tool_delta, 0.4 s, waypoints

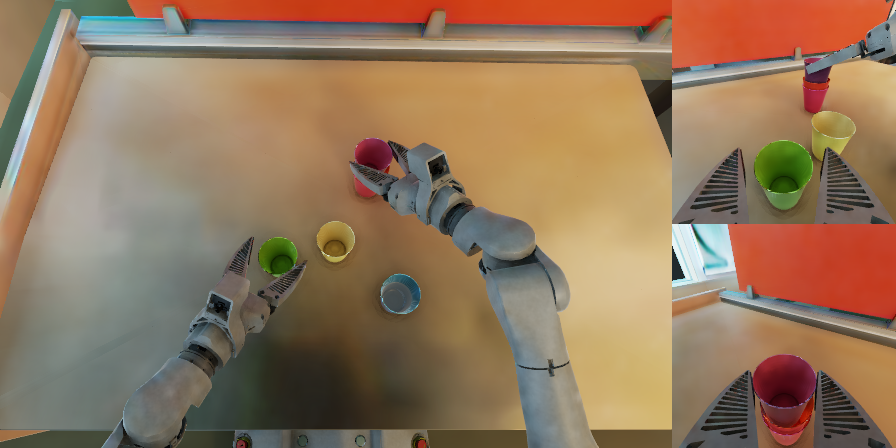R 96 656 395, -47 49 74, 85 1 53, 83. L -96 704 202, 35 50 79, 91 0 -41, 105. Base. Camera 803, 3 93 36, 100 -3 0

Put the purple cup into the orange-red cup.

R492500504500500500487 L494500504500500500501 B500500500
